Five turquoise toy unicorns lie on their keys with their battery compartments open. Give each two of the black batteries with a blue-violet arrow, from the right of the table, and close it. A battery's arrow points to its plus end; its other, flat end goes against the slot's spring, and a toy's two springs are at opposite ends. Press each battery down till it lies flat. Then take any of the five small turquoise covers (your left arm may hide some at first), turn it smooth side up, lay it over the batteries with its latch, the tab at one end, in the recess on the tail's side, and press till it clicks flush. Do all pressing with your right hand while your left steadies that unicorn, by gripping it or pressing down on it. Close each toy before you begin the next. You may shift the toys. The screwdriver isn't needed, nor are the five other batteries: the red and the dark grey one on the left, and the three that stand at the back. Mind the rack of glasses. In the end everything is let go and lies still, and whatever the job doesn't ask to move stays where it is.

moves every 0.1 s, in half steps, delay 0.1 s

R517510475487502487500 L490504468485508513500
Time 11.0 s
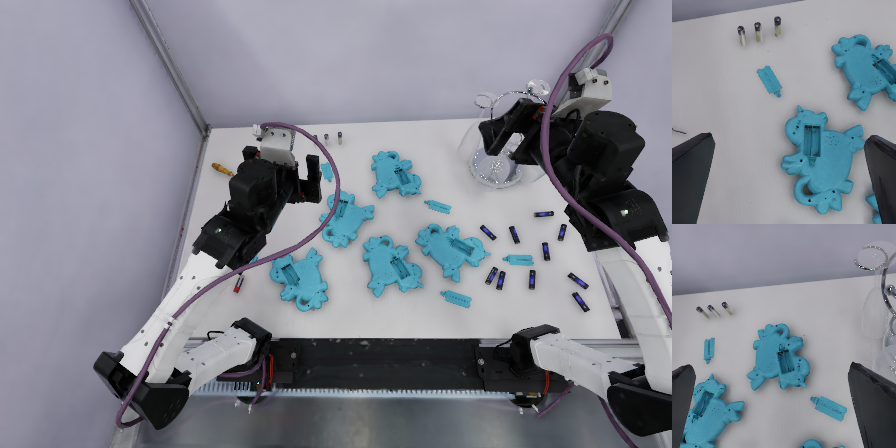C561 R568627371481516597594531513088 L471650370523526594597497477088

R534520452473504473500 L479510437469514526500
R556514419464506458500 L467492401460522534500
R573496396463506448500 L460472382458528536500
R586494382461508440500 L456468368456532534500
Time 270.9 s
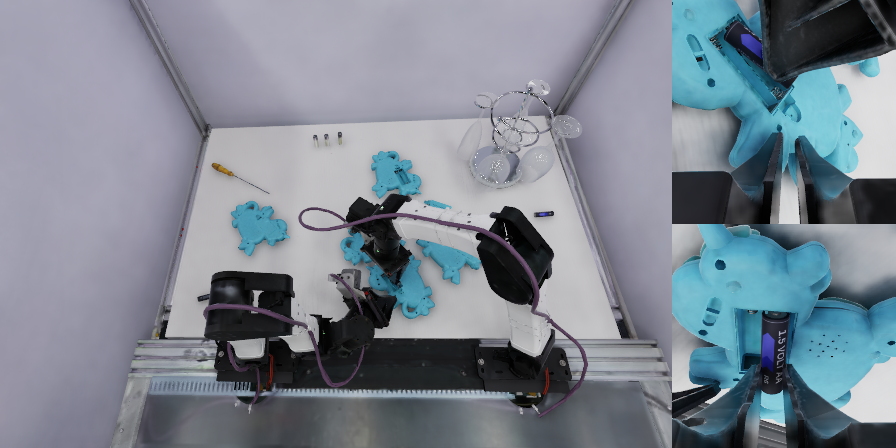C561 R523722335500600498579502561013 L520721324554528579570433476008

R489498517508500504509 L468564492498508534500
R494486510508500504508 L468564492498508534500
R502476502506500504500 L468564492498508534500
R504472498504500504500 L468564492498508534500
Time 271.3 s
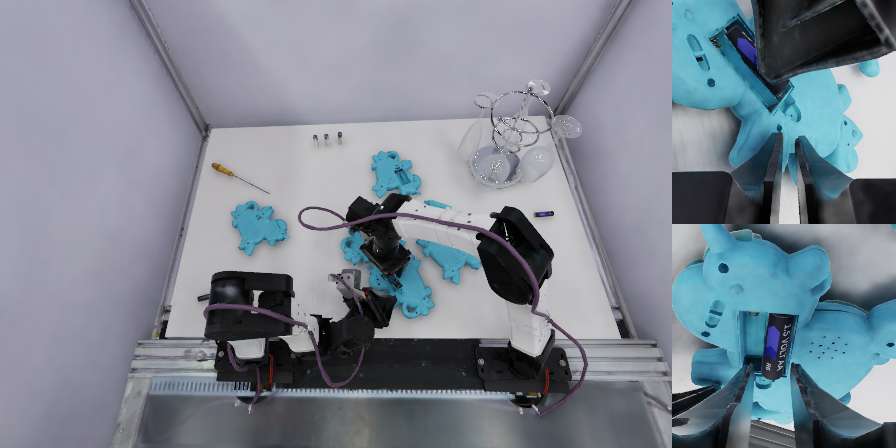C561 R522722335499600498579502561022 L520721324554528579570433476008

R502466496504502506500 L466564492498506534500
R502468496504502508495 L468564492498506534500
R500472498504502508495 L466564492498506534500
R498478500504502506500 L466564492498508534500
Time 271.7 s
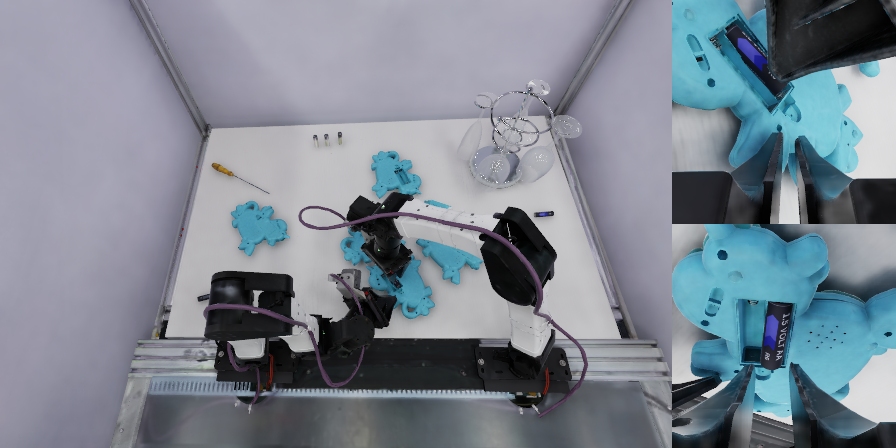C561 R523720335499600499579502561019 L520721324554528579570433476008

R500484498 L466564492498508534500
R500484498 L466564492498506534500
R498486500 L468564492498508534500
R498488500502502504490 L468564492498506534500
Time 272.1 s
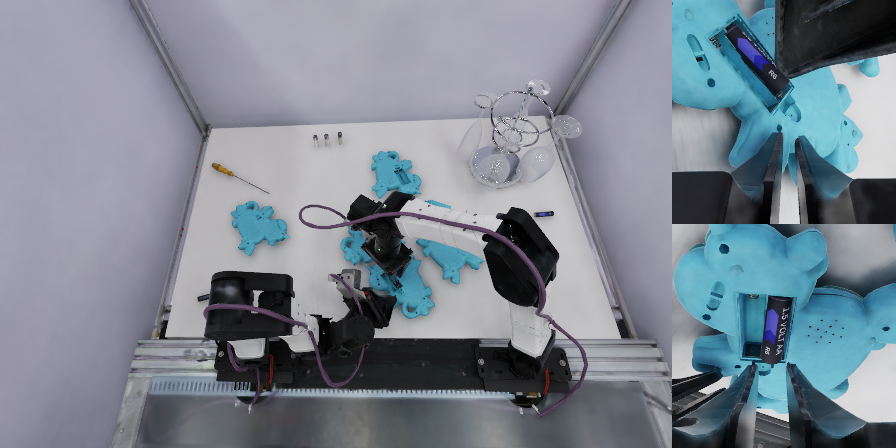C561 R523719335498600499579502561017 L520721324554528579570433476008

R500494500500502502490 L468564492498508534500
R504512498498500498493 L466564492498506534500
R506526496494500494500 L466564492498506534500
R508536492492500490500 L468564492498508534500
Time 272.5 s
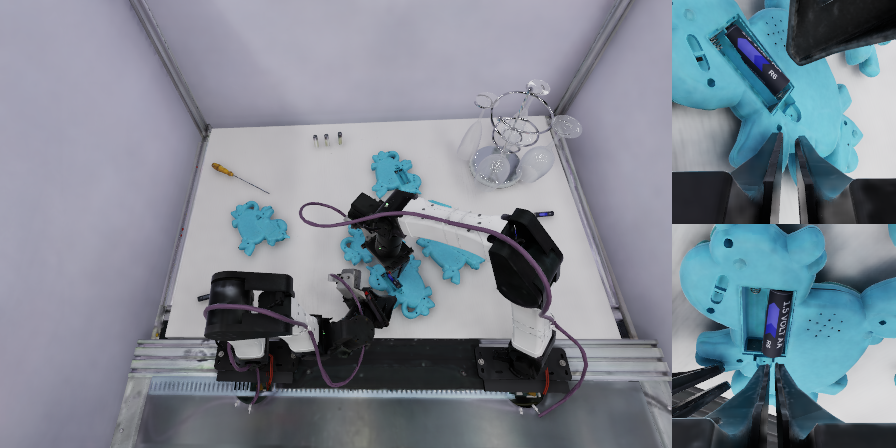C561 R522718335497600500579502561004 L520721324554528579570433476008

R510546490489500487500 L468564492498508534500
R506556494491500486500 L466564492498508534500
R504562500491500486500 L468564492498508534500
R500562504496500490500 L466564492498506534500
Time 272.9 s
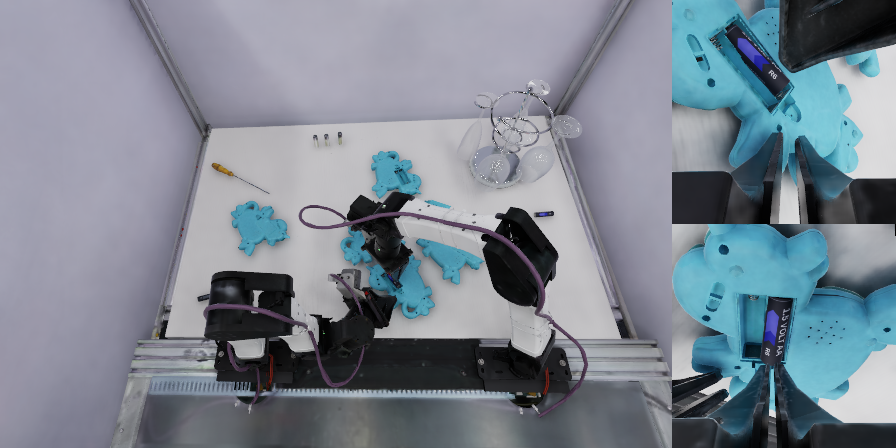C561 R523720335499600498579502561004 L520721324554528579570433476008

R498564508498502492500 L468564492498508534500
R494566510 L468564492498508534500
R497572512502500496500 L466564492498506534500
R497570512 L466564492498506534500
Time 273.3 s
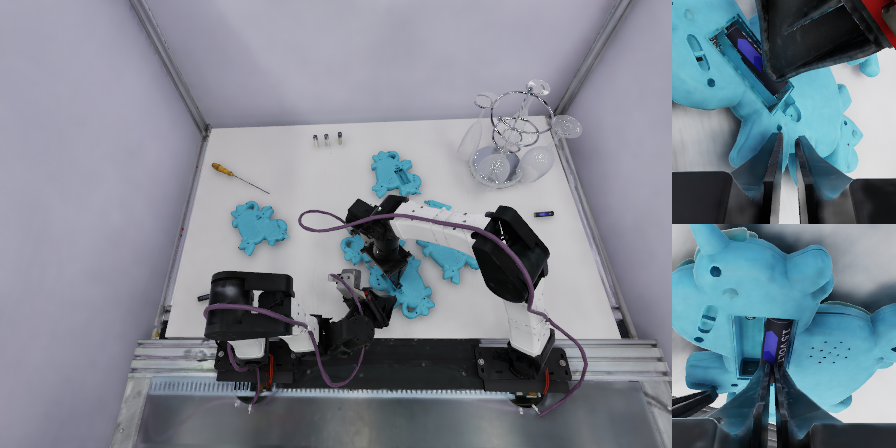C561 R523724335502600496579501561004 L520721324554528579570433476008

R496568510 L466564492498506534500
R498558508 L468564492498508534500
R498558508 L466564492498508534500
R498558508 L468564492498508534500
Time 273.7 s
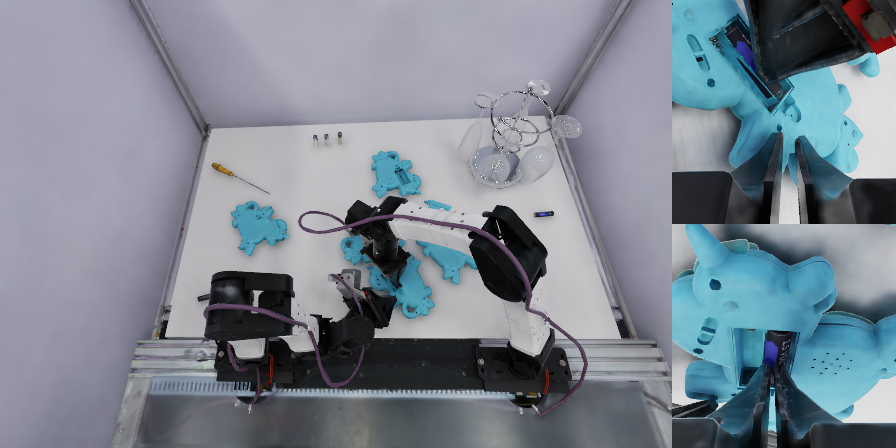C561 R523725335502600496579501561004 L520721324554528579570433476008

R498558510 L468564492498506534500
R498558510 L468564492498506534500
R498558510 L466564492498508534500
R500532504 L466564492498508534500
R504508498500500496500 L468564492498508534500
R506482494 L466564492498508534500
R510458490496500496500 L468564492498508534500
R514438493498506498500 L468564492498508534500
R514422497500510500500 L466564492498506534500
R544426504504526504500 L468564492498508534500
R574438508506542504500 L468564492498508534500
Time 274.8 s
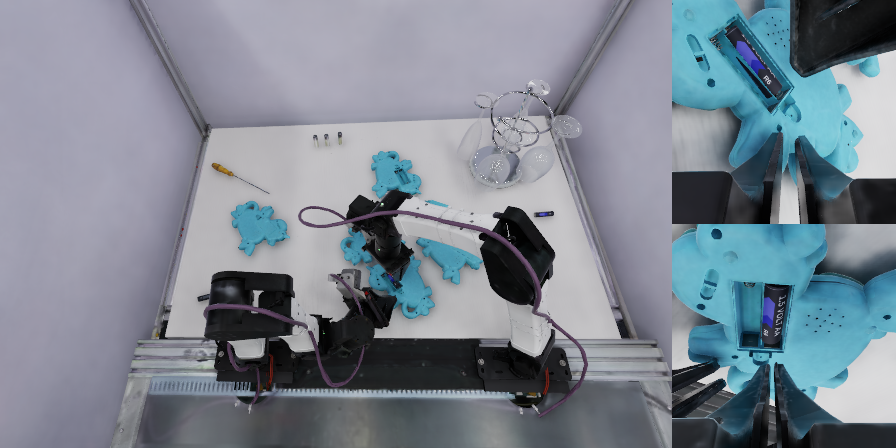C561 R524717334501600496580501560004 L520721324554528579570433476008

R623462512508558502532 L468564492498508534500
R655486508506566500532 L466564492498506534500
R669504508506570498524 L466564492498506534500
R667512512510570498500 L468564492498508534500
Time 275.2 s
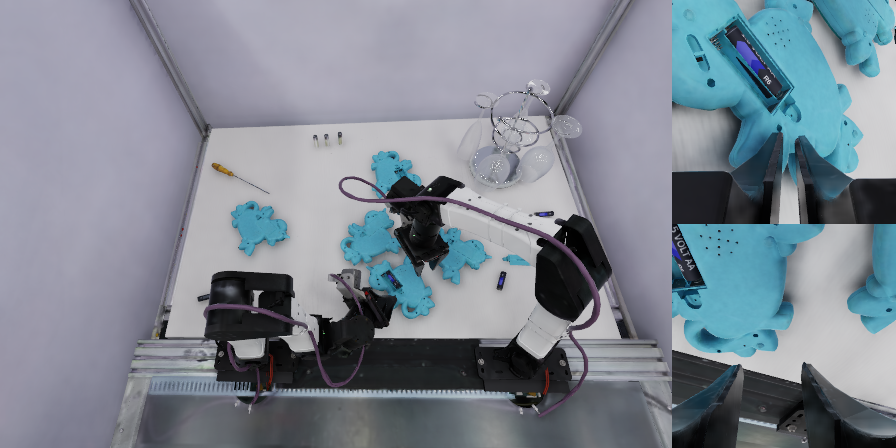C561 R543709335498600500593502536035 L520721324554528579570433476008

R661514520514568497500 L468564492498508534500
R659516524516566495500 L466564492498506534500
R660522530518566495500 L466564492498506534500
R662528534518566493500 L466564492498506534500
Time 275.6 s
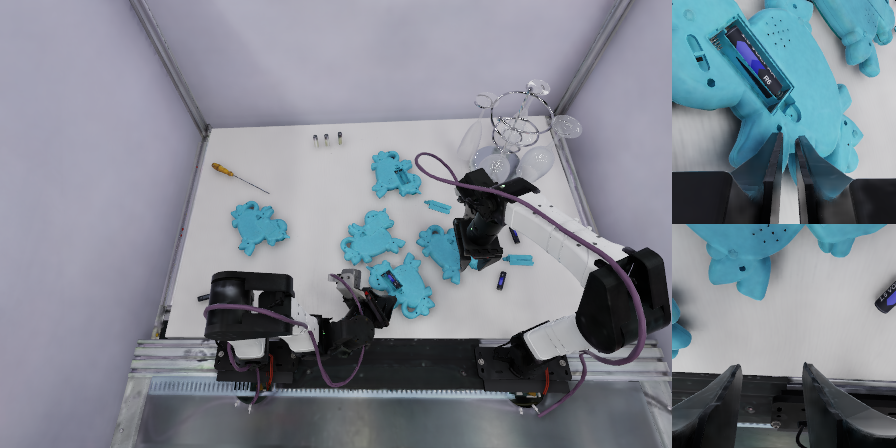C561 R570708336497600505600503497035 L520721324554528579570433476008

R636550531516558491500 L466564492498506534500
R610568529514548491500 L468564492498508534500
R565580515506528492500 L466564492498506534500
R534580502502516494500 L466564492498506534500
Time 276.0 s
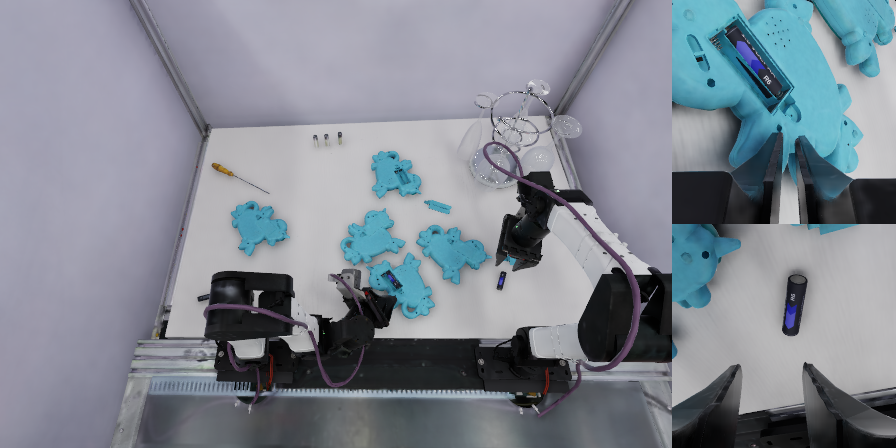C561 R590713338501599511593503463035 L520721324554528579570433476008

R516558505500506494500 L466564492498506534500
R510542508500502494500 L466564492498508534500
R509526514500502494500 L466564492498506534500
R508522510500502494500 L468564492498508534500
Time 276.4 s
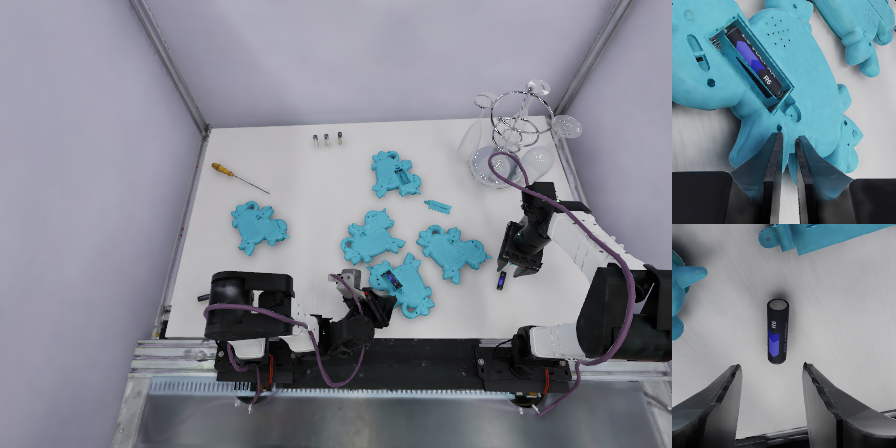C561 R592719338502599512592503460035 L520721324554528579570433476008

R508522506498502494500 L466564492498508534500
R510522504496502494500 L466564492498506534500
R508520502496502494500 L466564492498506534500
R506512500 L468564492498506534500
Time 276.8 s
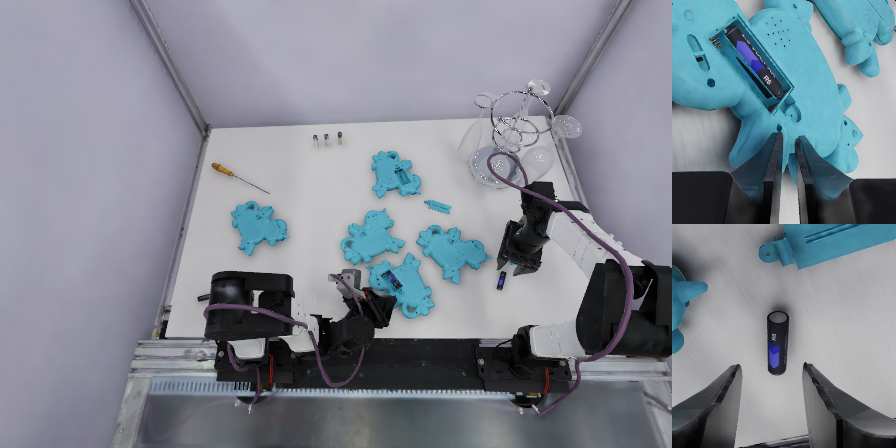C561 R593721339503599512592502460035 L520721324554528579570433476008

R504504500 L466564492498508534500
L466564492498506534500
L466564492498506534500
L466564492498506534500
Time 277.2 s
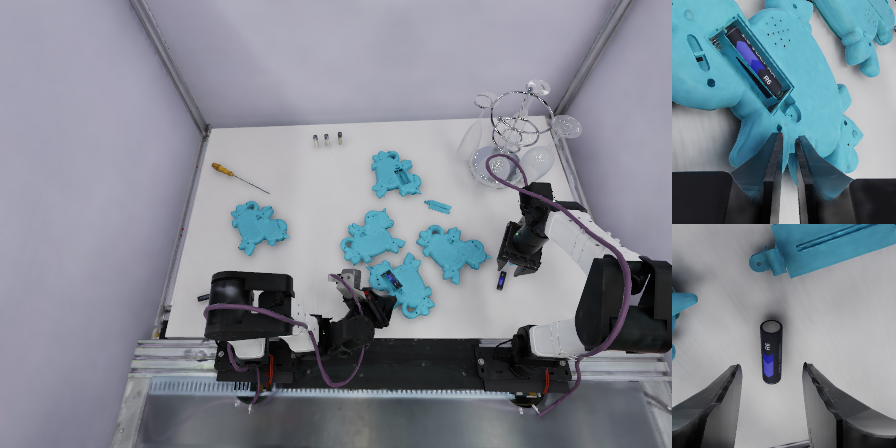C561 R594722339505599511591500459035 L520721324554528579570433476008

L468564492498508534500
R498512498 L468564492498508534500
R498524498500502502500 L466564492498506534500
R498532498 L466564492498506534500
R498534502 L466564492498508534500
R500528508 L468564492498508534500
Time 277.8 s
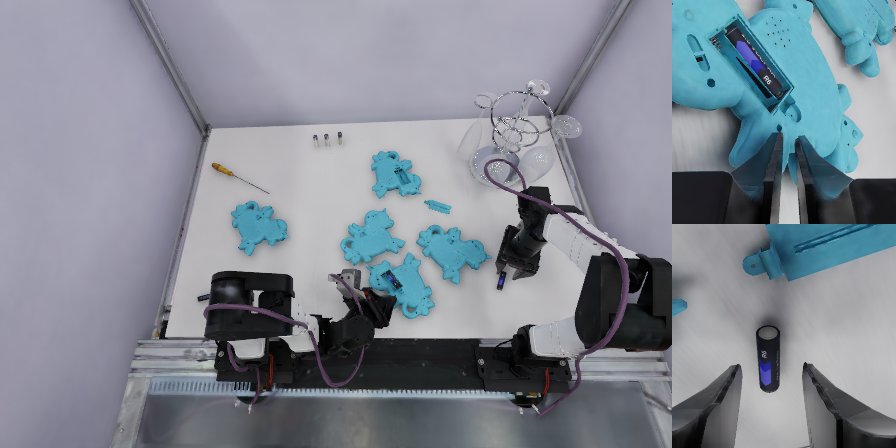C561 R594725338505599510591499458035 L520721324554528579570433476008

R500522510 L466564492498508534500
R500516508 L468564492498508534500
R498514506 L466564492498506534500
R498508506 L466564492498506534500
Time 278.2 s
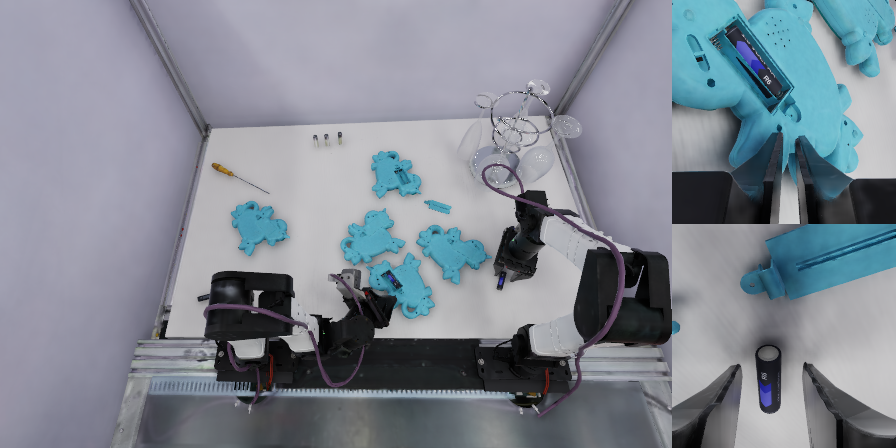C561 R594729338505599511591500458035 L520721324554528579570433476008

R498506504 L466564492498508534500
R500502504 L466564492498508534500
L466564492498506534500
L468564492498508534500
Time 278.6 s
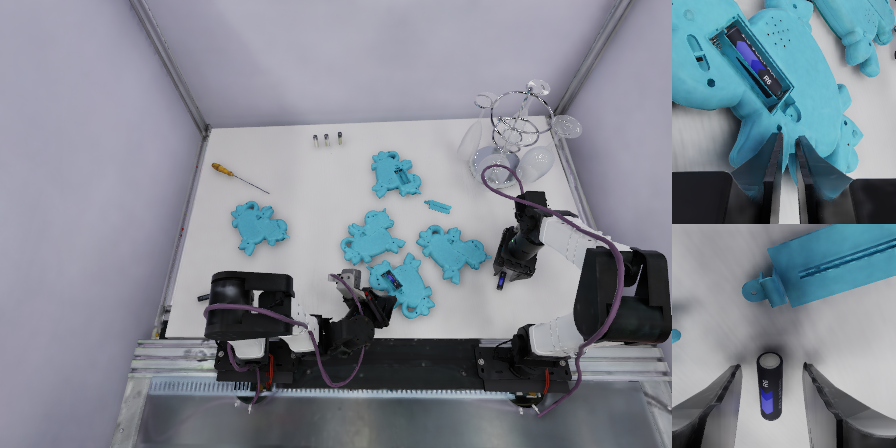C561 R594730339505599511591500458035 L520721324554528579570433476008

L466564492498508534500
L466564492498506534500
L466564492498506534500
L468564492498508534500
L466564492498506534500
R498500500500500500464 L466564492498508534500
R498500500500500500464 L466564492498508534500
R498500500500500500477 L466564492498506534500
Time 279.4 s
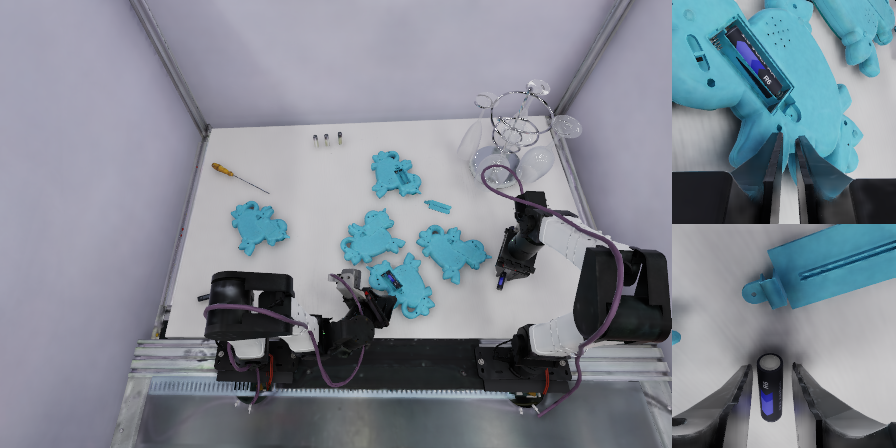C561 R594730339505599511591500458018 L520721324554528579570433476008

R498500500500500500488 L468564492498508534500
R498500500500500500488 L468564492498508534500
R500500500500500500488 L468564492498508534500
R498474490496500500490 L466564492498508534500
R497448478490500500490 L466564492498506534500
R474416491502488498490 L468564492498508534500
R451384514516474495490 L466564492498506534500
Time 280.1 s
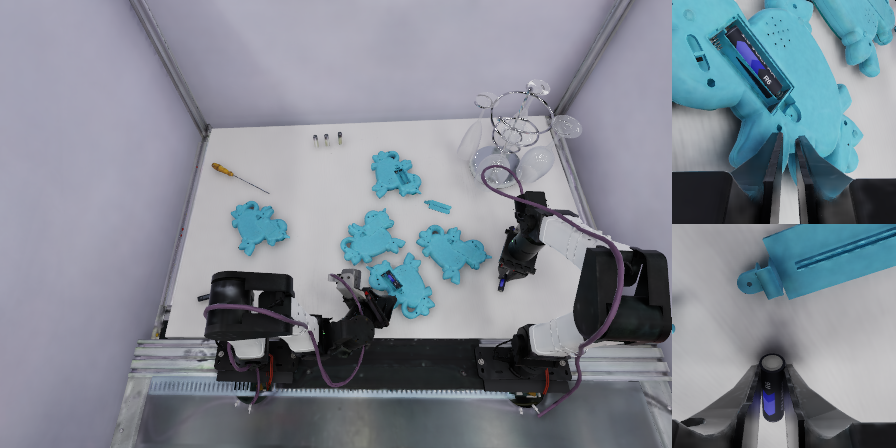C561 R594728337505600508591499458013 L520721324554528579570433476008

R397394525530456493490 L466564492498506534500
R361418519532448492490 L466564492498506534500
R336454506528442493490 L468564492498508534500
R332472508528442495490 L466564492498508534500
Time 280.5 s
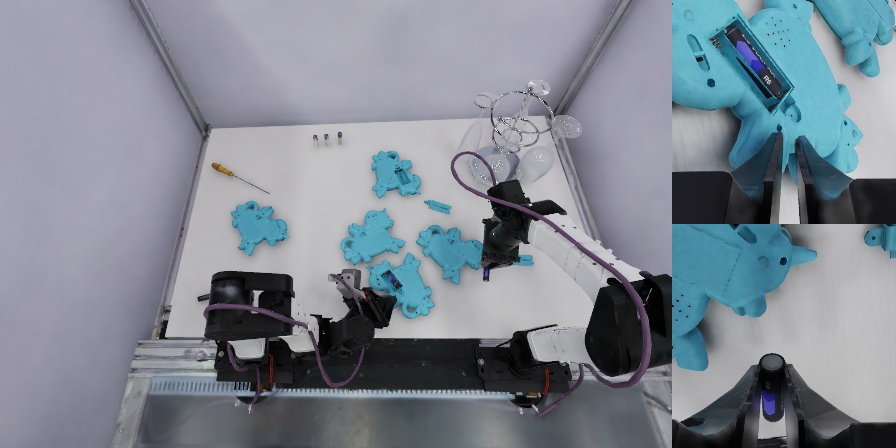C561 R576715340501597522599502484013 L520721324554528579570433476008

R329474520534444498490 L466564492498508534500
R321474533538444504490 L466564492498506534500
R313474535541444510490 L466564492498508534500
R309472535541444516490 L466564492498506534500
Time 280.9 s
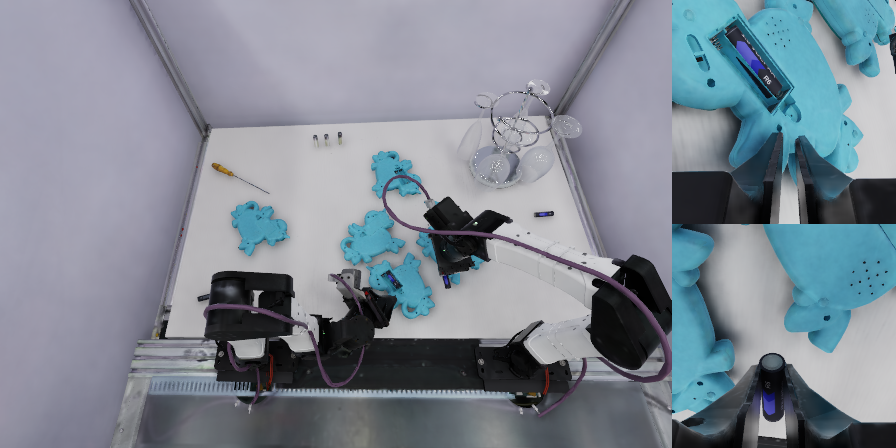C561 R549715336493595529598501520013 L520721324554528579570433476008

R324474537537448518490 L466564492498506534500
R337476534535452518490 L468564492498506534500
R379486532529464513490 L466564492498506534500
R409498524522472509490 L466564492498506534500
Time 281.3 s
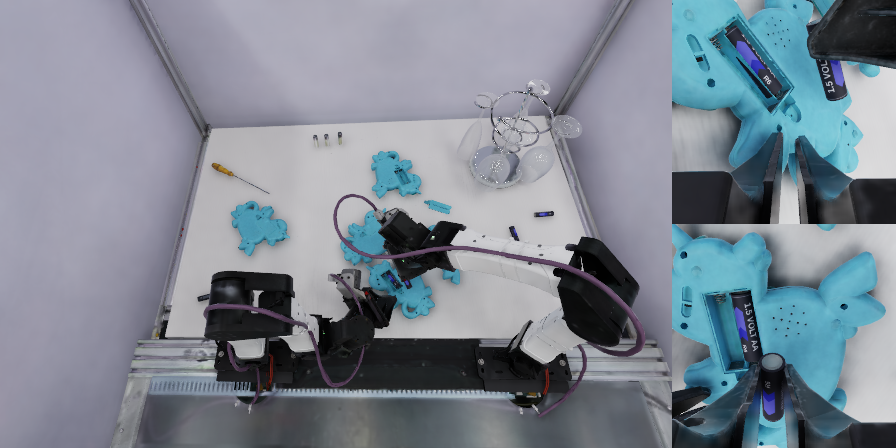C561 R525717337479591535589504545013 L520721324554528579570433476008

R443492523518484507490 L468564492498508534500
R463482524516490507490 L466564492498508534500
R471472525516494507490 L466564492498506534500
R475470523514496507490 L466564492498506534500
